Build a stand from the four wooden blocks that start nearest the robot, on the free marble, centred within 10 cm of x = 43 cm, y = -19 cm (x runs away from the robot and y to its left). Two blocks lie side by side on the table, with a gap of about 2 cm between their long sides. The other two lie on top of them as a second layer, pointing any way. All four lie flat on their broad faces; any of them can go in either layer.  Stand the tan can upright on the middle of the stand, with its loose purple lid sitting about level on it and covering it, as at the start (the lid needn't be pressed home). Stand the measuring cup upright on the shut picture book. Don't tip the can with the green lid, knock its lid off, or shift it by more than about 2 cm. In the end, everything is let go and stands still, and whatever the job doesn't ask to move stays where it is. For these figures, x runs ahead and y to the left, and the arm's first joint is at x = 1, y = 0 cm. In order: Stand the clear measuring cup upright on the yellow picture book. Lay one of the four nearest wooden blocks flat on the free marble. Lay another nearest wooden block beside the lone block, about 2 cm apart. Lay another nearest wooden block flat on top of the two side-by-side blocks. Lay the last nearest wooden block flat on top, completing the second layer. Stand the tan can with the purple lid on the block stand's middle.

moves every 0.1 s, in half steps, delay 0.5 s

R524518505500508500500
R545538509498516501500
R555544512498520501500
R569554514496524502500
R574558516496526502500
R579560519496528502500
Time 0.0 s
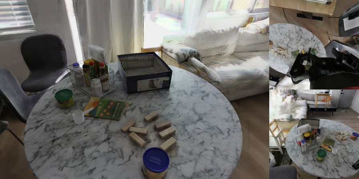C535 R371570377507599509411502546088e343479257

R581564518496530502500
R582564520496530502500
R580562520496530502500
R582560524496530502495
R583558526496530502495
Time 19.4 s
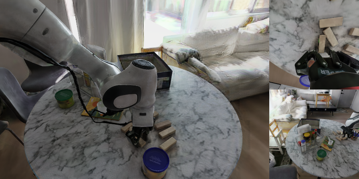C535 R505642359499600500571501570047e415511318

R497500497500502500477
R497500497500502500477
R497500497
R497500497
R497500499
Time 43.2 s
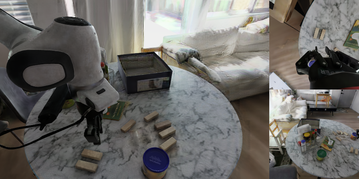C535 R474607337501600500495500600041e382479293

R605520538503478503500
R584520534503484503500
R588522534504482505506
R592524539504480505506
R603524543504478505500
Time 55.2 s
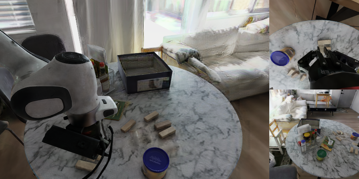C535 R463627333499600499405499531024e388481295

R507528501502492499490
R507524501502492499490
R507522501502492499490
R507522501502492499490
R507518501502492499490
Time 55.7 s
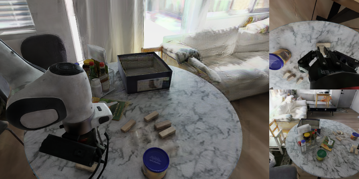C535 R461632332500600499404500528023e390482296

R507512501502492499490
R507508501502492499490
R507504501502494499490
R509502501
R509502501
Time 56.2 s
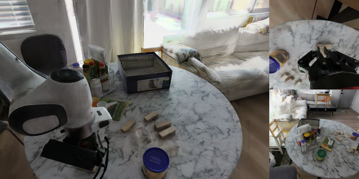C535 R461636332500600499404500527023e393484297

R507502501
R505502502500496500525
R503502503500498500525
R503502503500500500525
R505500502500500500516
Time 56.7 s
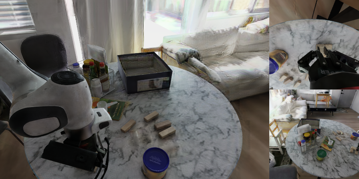C535 R461637332500600500403500526023e394484297

R505500502500500500506
R504500500
hold
hold
hold
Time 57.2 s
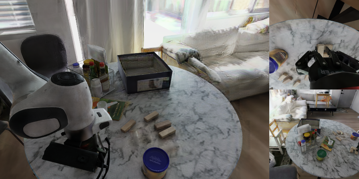C535 R461637332500600500403500524049e394485297

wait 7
R503464507500502500500
R508428514500506500500
R520424537498512501500
R529428559498518501500
R534444575498524501500
R536472585498524501500
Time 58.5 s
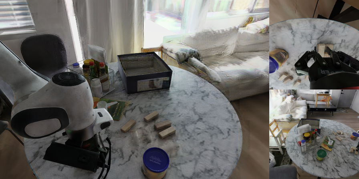C535 R462637332500600500403500524048e394484297

R539492588499526503500
R544512588499526503500
R548522588497526503500
R552528591497528503500
R554528592497528503500
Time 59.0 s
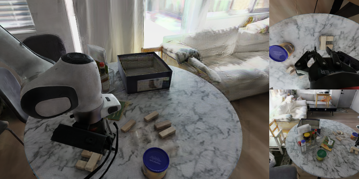C535 R468627340501600501405501530048e392484297

R554526592496526502500
R556526591496526502500
R553524584496526502500
R542520563494520502500
R536518554494518500500
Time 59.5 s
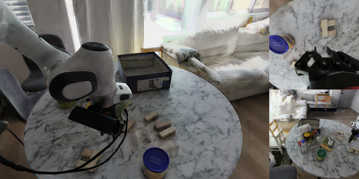C535 R477627357500600502410500544048e399489304

R531516548494516500500
R527512543496516500500
R523512538496514500500
R518510532496514500500
R515510526494512500500
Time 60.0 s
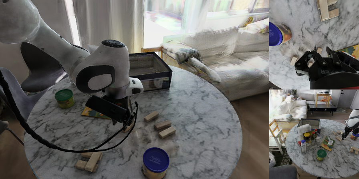C535 R485629370500600502415499553048e405497311

R513508525494510500500
R510508524496510500500
R509508522496510500500
R507508521496510500500
R504506516494508500500
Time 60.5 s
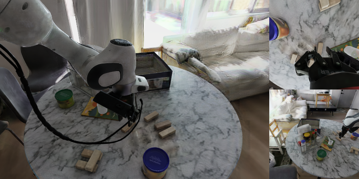C535 R490631376500600502419499558048e409502315

R501506513494506500500
R498504510496506500500
R496504506496506500500
R495504504496506500500
R495504504496506500500
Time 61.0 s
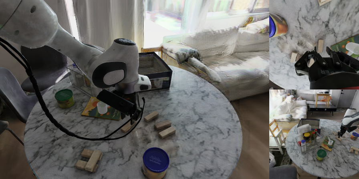C535 R492632379500600502420499560048e410505316

R495504504
R497502503
hold
hold
hold
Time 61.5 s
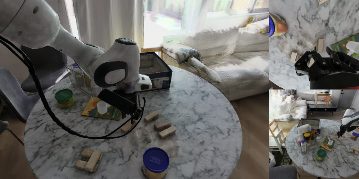C535 R492632380500600501421499561048e411506317

hold
hold
hold
hold
R501524502
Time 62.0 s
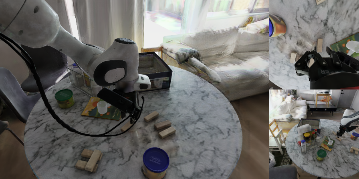C535 R492632381500600500422500563048e410506319

R504548500500496500500
R505558502
R508560503
R511542506
R512522508
R512506508
R509498507505498496500
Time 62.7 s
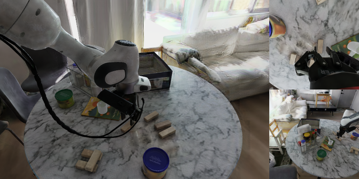C535 R491635380499600499422500563048e411507319

R509498505
R506500504
R503500503504498498460
R500502500502498499460
R499502498500498500460
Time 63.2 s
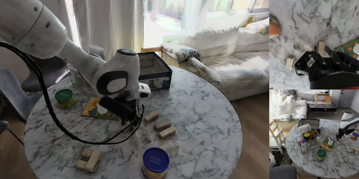C535 R492642380499600498422500563048e413511321

R497502499501498502466
R497502499501498502476
R497502499501498502477
R497502499501500502477
R497502499500500500477
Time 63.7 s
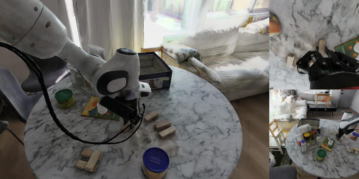C535 R493641381500600499422500563024e413511321

hold
R496502500
R496502500
R496502500
R496486500
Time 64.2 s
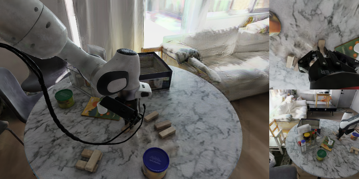C535 R493641381500600500421500562024e413511320

R496470500
R496446500
R496422500
R496426495
R492440492
R489460489
R489476489
R489482489
R490482491
R492480492
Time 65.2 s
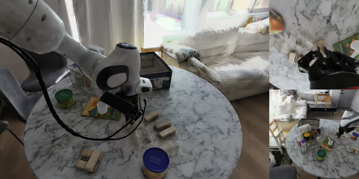C535 R494635382501600501421500562024e412509319

R495482493
R497488497
R498496496
hold
R502506499
